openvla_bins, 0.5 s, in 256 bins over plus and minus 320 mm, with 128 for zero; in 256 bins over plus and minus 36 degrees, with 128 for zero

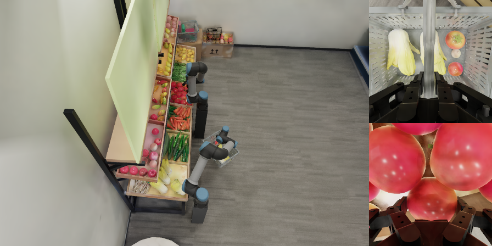R 74 -402 3201, 9 74 67, 45 -63 64, 73. L 438 223 2765, -1 57 82, -57 -68 46, 17. Camera 2679, 1 -56 -83

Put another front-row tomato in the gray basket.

129 116 90 135 116 117 99 128 128 128 128 128 128 1
